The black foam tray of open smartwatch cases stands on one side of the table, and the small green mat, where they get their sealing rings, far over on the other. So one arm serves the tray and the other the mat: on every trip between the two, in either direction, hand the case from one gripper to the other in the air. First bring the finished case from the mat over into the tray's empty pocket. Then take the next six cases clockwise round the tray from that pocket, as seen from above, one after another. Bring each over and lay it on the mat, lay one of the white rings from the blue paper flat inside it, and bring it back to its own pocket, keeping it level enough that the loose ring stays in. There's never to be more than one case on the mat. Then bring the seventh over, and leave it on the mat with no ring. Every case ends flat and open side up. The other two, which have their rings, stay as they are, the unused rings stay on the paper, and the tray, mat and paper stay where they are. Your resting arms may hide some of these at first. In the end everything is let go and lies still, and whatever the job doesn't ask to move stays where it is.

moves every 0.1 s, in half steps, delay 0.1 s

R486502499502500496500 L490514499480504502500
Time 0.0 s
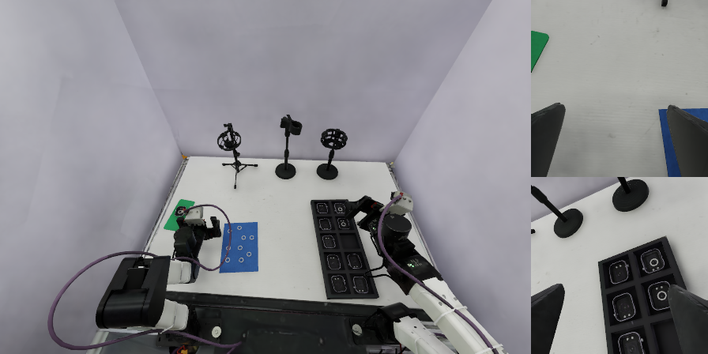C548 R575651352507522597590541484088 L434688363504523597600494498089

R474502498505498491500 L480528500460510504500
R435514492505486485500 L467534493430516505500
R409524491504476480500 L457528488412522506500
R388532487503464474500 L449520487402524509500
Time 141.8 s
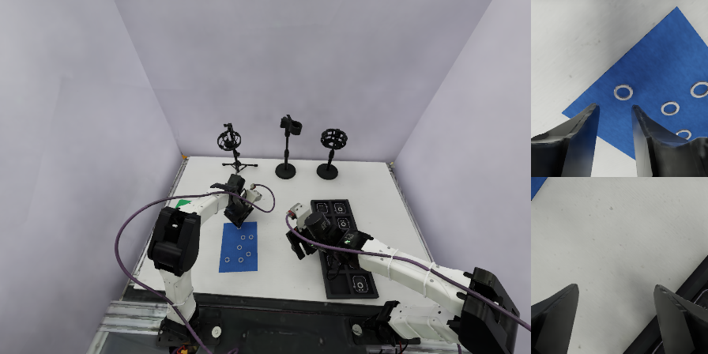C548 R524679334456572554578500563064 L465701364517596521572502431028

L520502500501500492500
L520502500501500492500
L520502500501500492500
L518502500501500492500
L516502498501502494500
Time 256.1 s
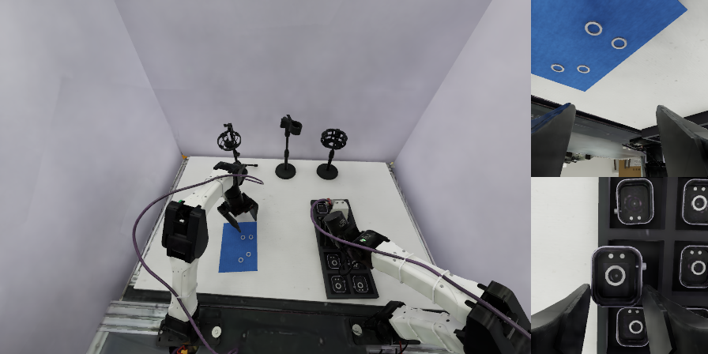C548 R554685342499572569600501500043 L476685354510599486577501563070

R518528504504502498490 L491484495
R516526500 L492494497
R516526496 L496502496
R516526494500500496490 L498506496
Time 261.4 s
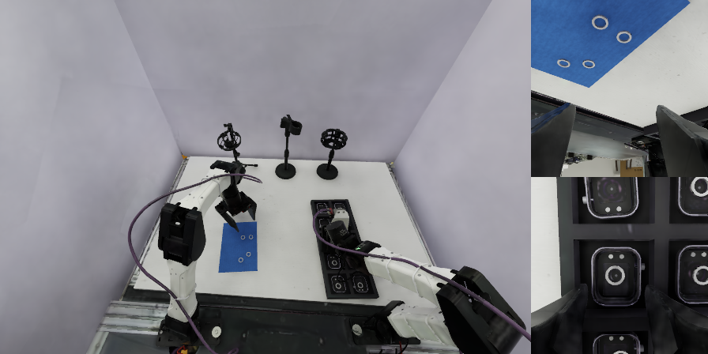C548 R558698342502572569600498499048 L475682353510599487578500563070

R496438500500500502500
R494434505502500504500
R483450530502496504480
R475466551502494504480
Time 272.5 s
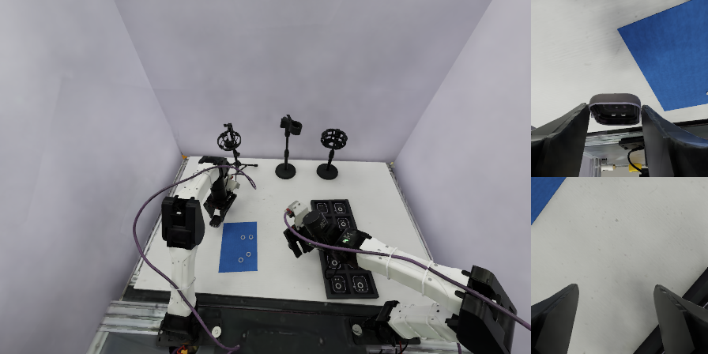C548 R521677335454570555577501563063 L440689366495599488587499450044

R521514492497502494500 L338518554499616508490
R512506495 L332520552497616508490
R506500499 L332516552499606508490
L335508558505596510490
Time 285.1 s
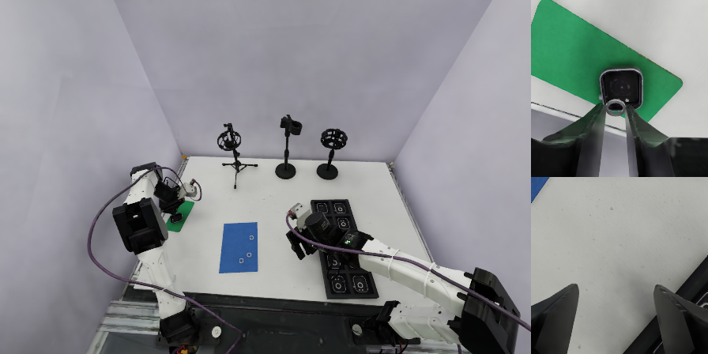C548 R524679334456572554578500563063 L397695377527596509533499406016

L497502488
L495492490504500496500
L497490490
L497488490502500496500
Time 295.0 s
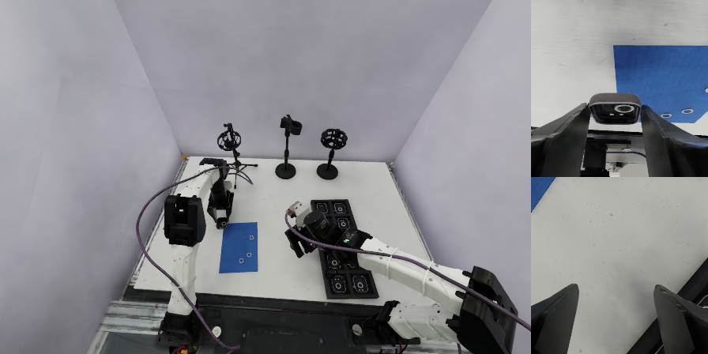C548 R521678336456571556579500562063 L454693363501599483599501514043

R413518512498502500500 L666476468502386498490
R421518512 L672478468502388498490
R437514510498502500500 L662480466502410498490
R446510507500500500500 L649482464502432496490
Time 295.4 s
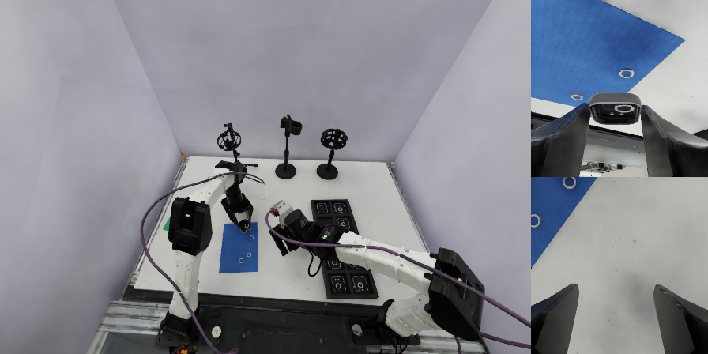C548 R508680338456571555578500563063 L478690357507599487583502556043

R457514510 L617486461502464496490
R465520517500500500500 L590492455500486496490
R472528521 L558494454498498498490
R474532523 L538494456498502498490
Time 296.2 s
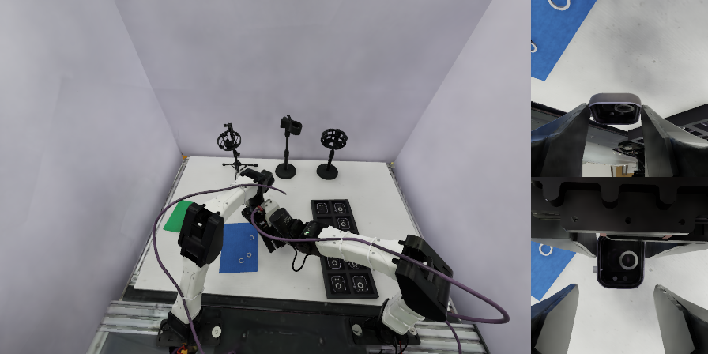C548 R499683342455571554577500564063 L496689348508599487578502562043

R495516509 L505494489
R500518504 L507494489
R502518502 L505494491
R502516502 L506496495
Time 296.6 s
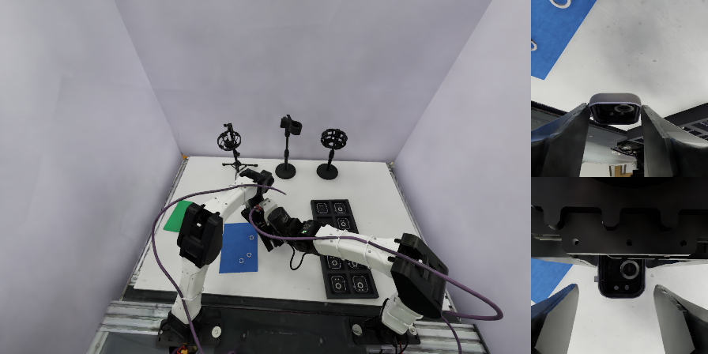C548 R499684343455571554577500564063 L496688348508599488578501563043

R502514502 L504500496
R502514502 L502502498
R502508502
hold
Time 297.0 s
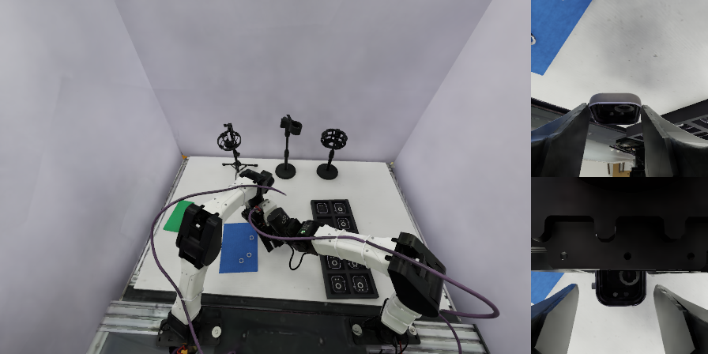C548 R499685343456572554577500564063 L497688347509599487577501564043

hold
hold
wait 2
R500500500500500500460
R500500500500500500460
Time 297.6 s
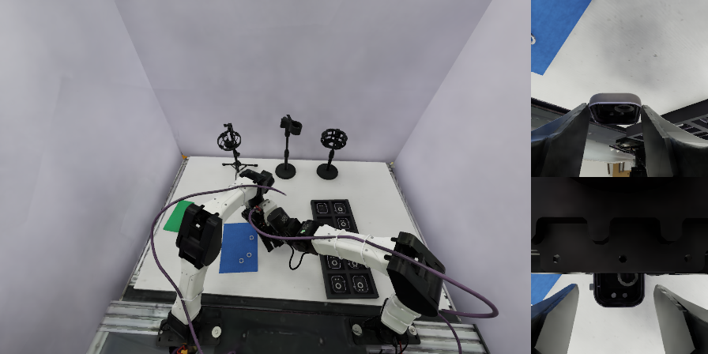C548 R499685343456572554577500563053 L497688347509599487577501564043

R500500500500500500460
R498500498500500502460
R498500498500500502460
R498500498500498502460
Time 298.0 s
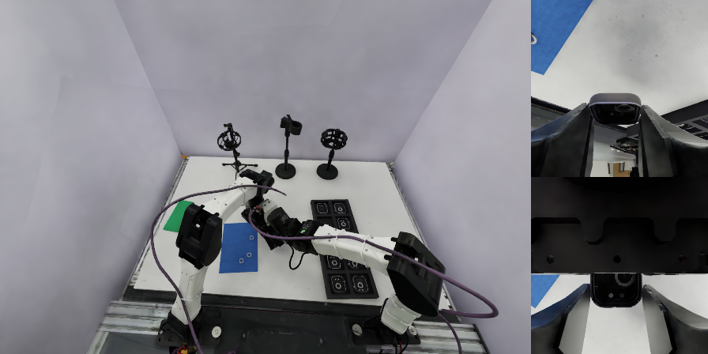C548 R499686343457572554578499563043 L496688347509599487577502563043

L502500502500500500528
L502500502500500500528
L500498502500500500527
hold
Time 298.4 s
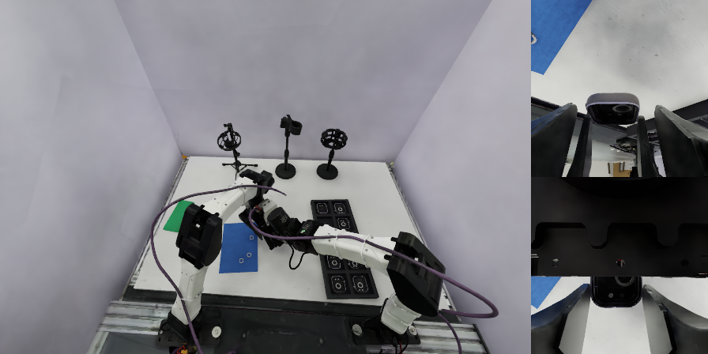C548 R498685344455571554577500564043 L496688347509599487577502563070

R522504482500502498490 L486480505498506502500
R541504466498504498490 L475462510496512502500
R590502477498520496490 L442464524498512500500
R625484500500536498490 L406484525498512502500
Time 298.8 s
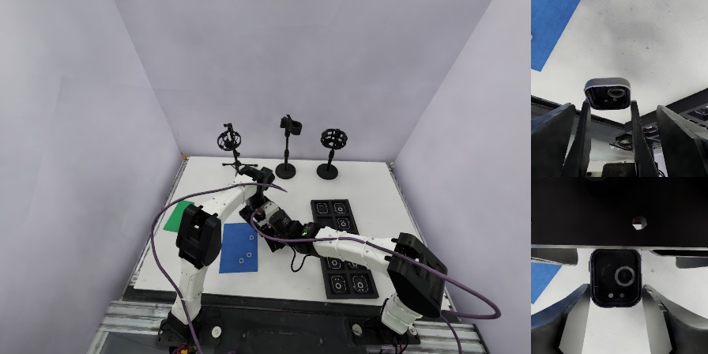C548 R503688340457573553578500563043 L498681350512599492580496560070

R658470539502558500490 L377510516493504507500
R683474561502574496490 L372512510491502507500
R685484567499578494490 L397504498492498505500
R678492559497578492490 L419496494496496504500
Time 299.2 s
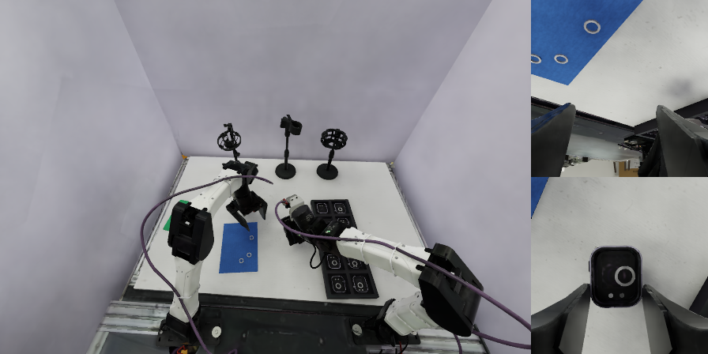C548 R526683349473571565593502537043 L481683355511599489578498562070

R658496551497566494490 L447494487
R641496547499556494490 L465496487
R606504540504540498490 L477500488
R580512537508530499490 L479502488496502504500
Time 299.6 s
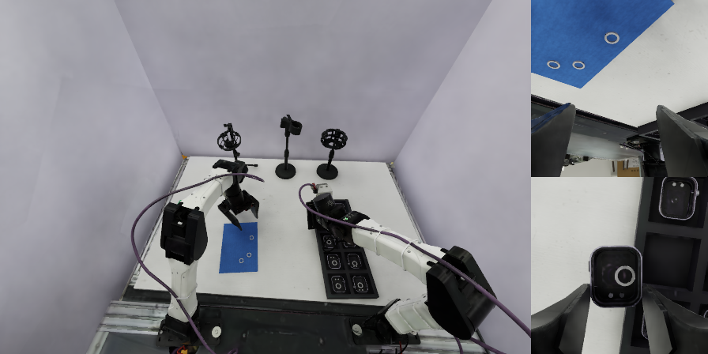C548 R547682360494571570600502507043 L477682355512599489577498564070

R554526523506516497490 L479504488496502504500
R538534514504506496490 L481500492
R531536507499504494490 L485498493
R526538502495502494490 L489498495
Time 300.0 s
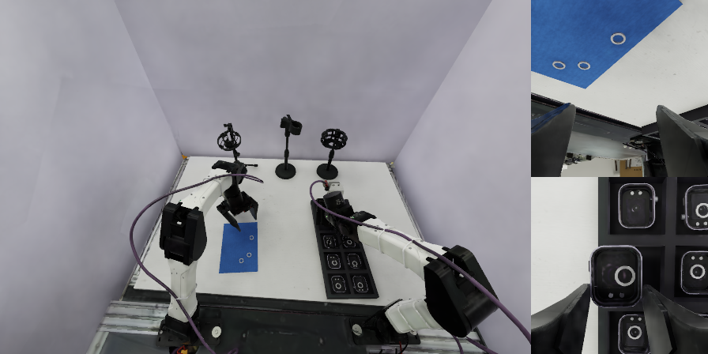C548 R554686363498569572600503499043 L476683354511599488578499563070

R522534496493500493490 L495500494
R520528494493498495490 L498500496
R515524493493498493490
R513524491493498493490
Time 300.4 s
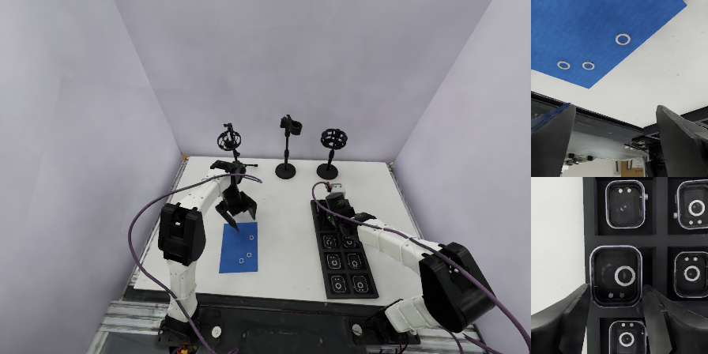C548 R556688363499570571600503498043 L475682353510599488578500563070

R509520491495498492490
R509518491495498494490
R507516491495498494490
R507514491495498494490
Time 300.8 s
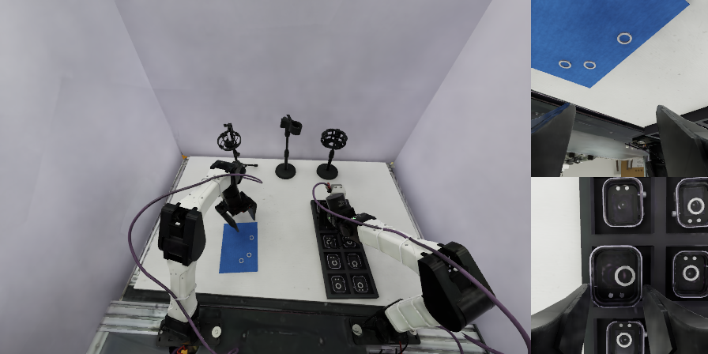C548 R557689363499570571600503498043 L475682353510599487578500563070

R507514493495498494490
R507514493495498494490
R505512493
R504508496
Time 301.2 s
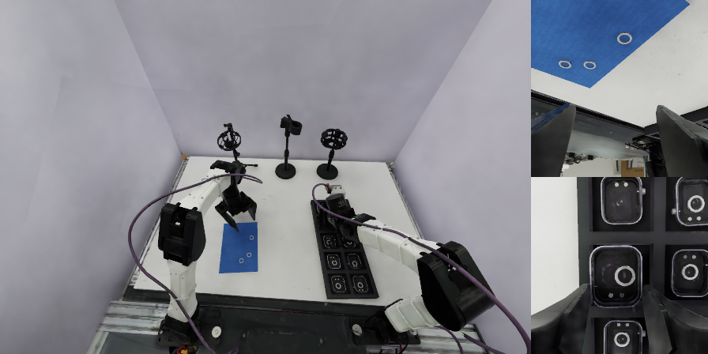C548 R557691362500571570600501499043 L475682353510599487578500563070

R504502498
hold
hold
hold
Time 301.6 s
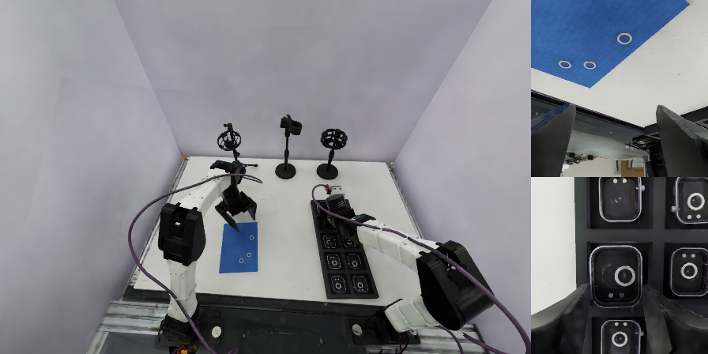C548 R557691362500572570600500500043 L475682353510599487578500563070

hold
R500508504502502502490
R499516510506502501490
R502526504502502502490
R504530500500502500490
R504514502
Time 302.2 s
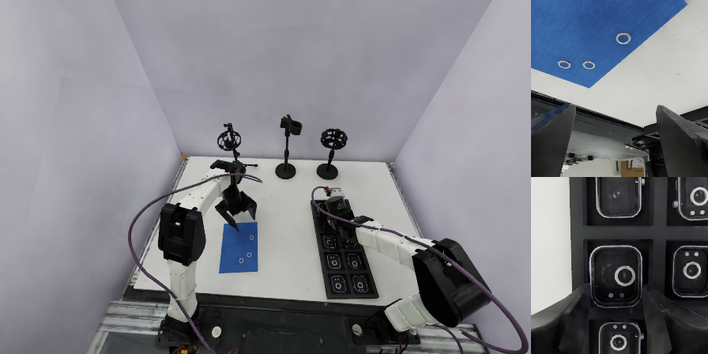C548 R558695361501573569600499499043 L475682353510599488578500563070

R501502506
R497496508
R497496506
R497504508
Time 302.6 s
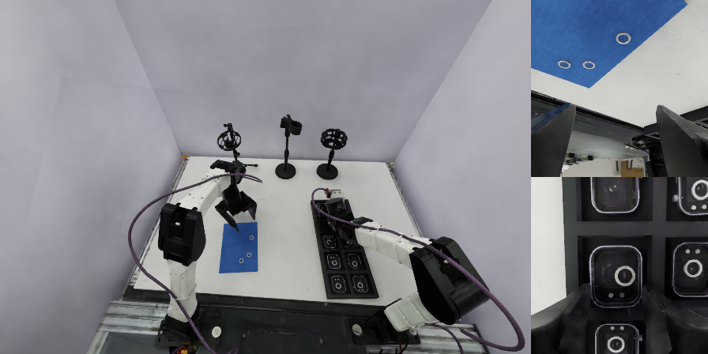C548 R558696361501573569600500499043 L475682353510599488578500563070

R497514508
R497522506
R498524504
R498516504
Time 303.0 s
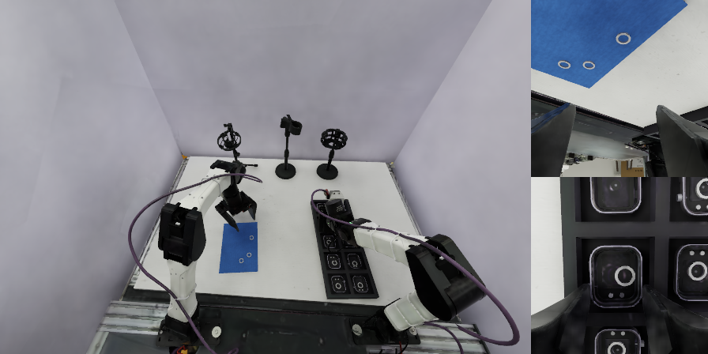C548 R558699361501573568600499499043 L475682353510599488578500563070

R499506506
R497500506
R499498506
R499498506
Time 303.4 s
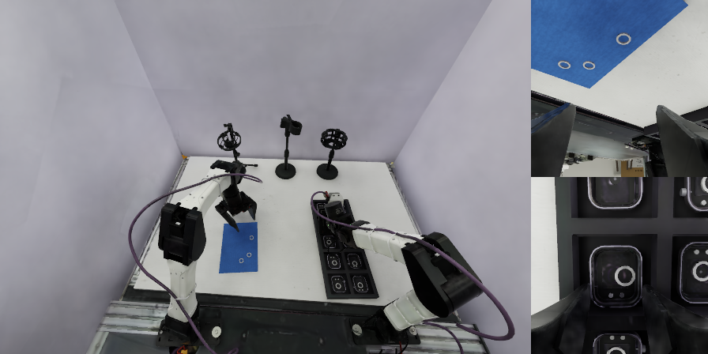C548 R558701361501572569600500499043 L475682353510599487578500563070

R498498504
R498498504
hold
hold
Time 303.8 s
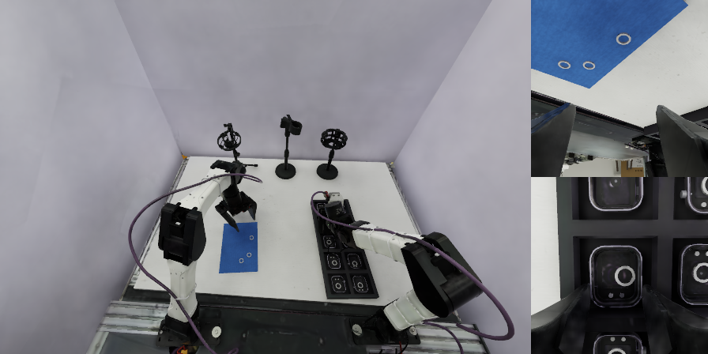C548 R558701362501572569600500499043 L475682353510599487578500563070

hold
hold
hold
hold
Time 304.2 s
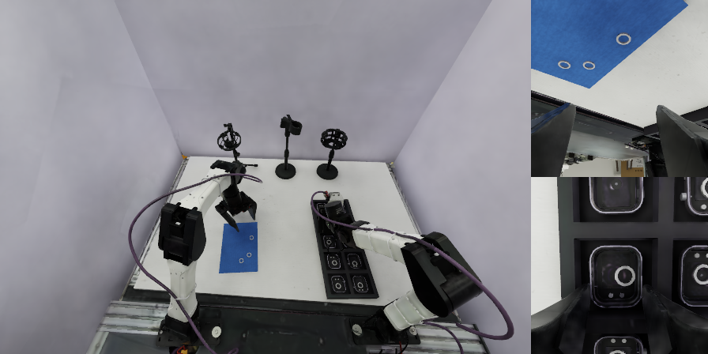C548 R558700362501572570600500499043 L475682353510599487578500563070

hold
R498490502502500500514
R497480506502500502506
R497480506502500502505
R497482506
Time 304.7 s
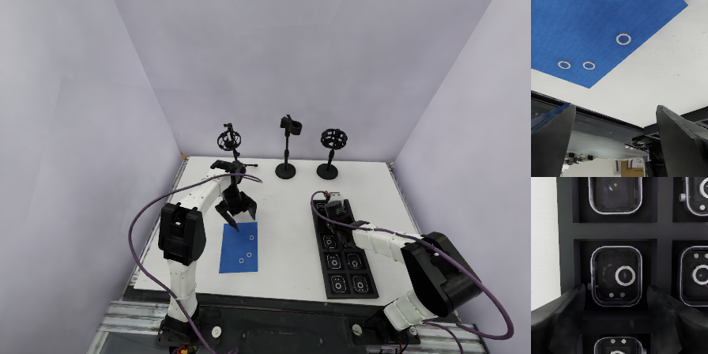C548 R558700362501571570600500499049 L475682353510599487578500563070

R497482506
R497482506
R498476502500500500500
R500470496498498498500
R500456496
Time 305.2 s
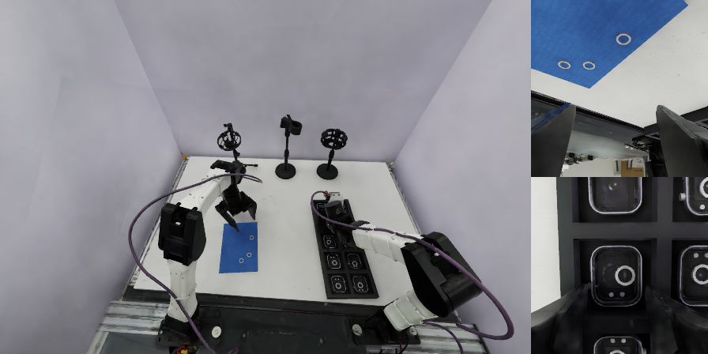C548 R558700362501572569600499499048 L475682353510599487578500563070

R502442496
R498428502
R497424506504500502500
R491442527502498502479
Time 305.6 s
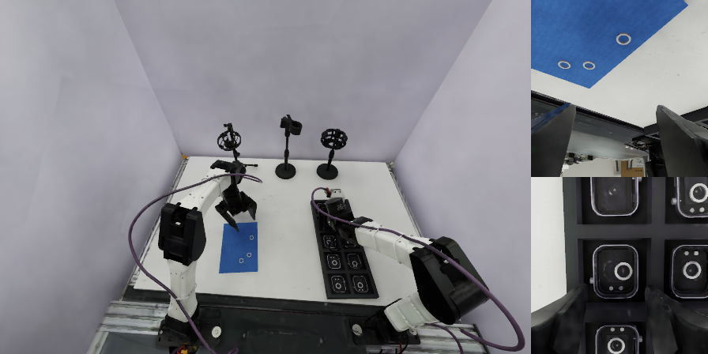C548 R558693362501572570600500499048 L475682353510599487578500563070

R486462546500498500479
R479478574500498500485
R475494593
R482512588498496500500
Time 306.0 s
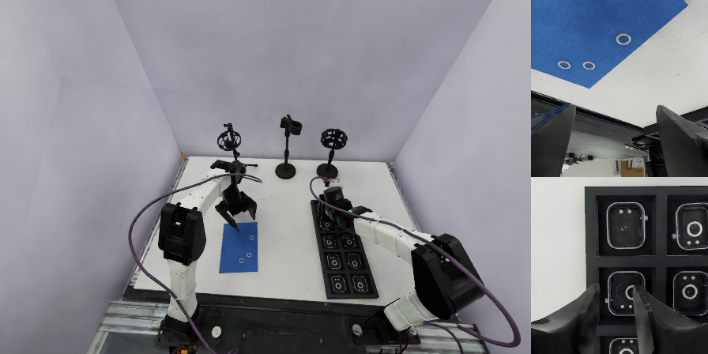C548 R554688373501570572600501498028 L475682353510599487578500563070

R487518578500496500500
R503528548
R511532533502494502500
R514526519502494504500
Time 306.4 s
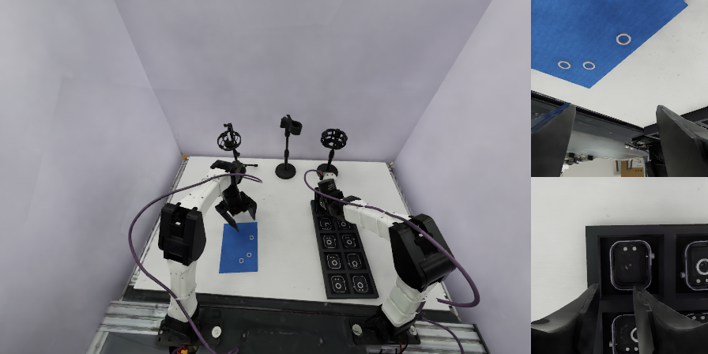C548 R555693381503571570600499498028 L475682353510599487578500563070

R515524511500496504500
R510526501
R506526497496494500500
R504522496496494500500
